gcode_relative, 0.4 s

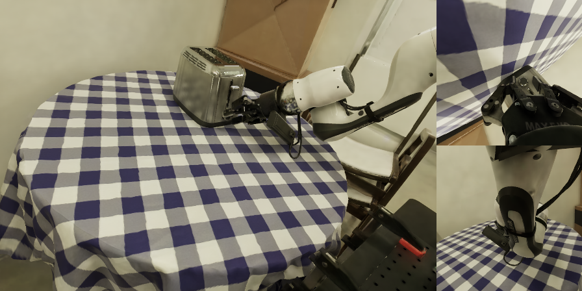R 666 -119 51, 67 37 -64, 10 81 57, 48. Camera 177 417 426, 57 -60 -56, -60 -77 22

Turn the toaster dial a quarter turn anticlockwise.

G91 G1 X0.3 Y0.0 Z-2.8 A-0.1 B-0.3 C-0.1 S8.8
